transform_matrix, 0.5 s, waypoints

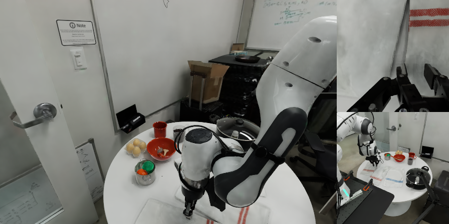R 601 184 31, 0 0 -100, -28 96 0, 33. Camera 449 517 624, 53 -71 -46, -80 -60 0
matrix: -0.960 -0.281 0.004 0.601 -0.281 0.960 -0.001 0.184 -0.004 -0.002 -1.000 0.031; gripper: 0.033

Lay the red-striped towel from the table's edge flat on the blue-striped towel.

matrix: -0.955 -0.298 0.004 0.609 -0.298 0.955 -0.001 0.187 -0.004 -0.002 -1.000 0.003; gripper: 0.034
